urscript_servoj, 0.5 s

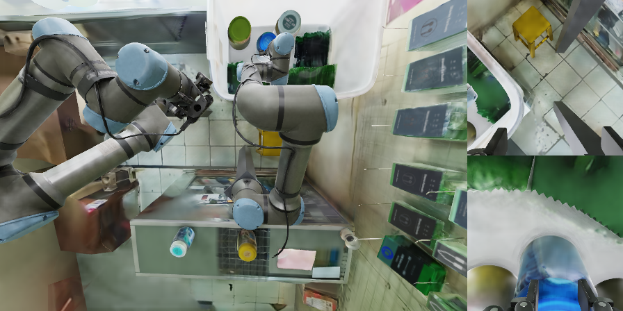R joints -45 -153 -91 -14 93 -191, 580 106 162, 8 18 -98, -83 56 3, 40. L joints -97 -46 -133 -90 81 80, 174 104 615, -2 -18 -98, -100 -4 2, 87. Camera 242 -41 1257, -18 -10 -98, 70 -71 -6
servoj([-0.7927, -2.6758, -1.5856, -0.2391, 1.6275, -3.3265]) # right
rq_move(137) # right
servoj([-1.6984, -0.7979, -2.3294, -1.5700, 1.4170, 1.3962]) # left
rq_move(1) # left

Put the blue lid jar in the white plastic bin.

rq_move(139) # right
servoj([-2.0596, -0.6332, -2.1857, -1.7785, 1.4400, 0.8794]) # left
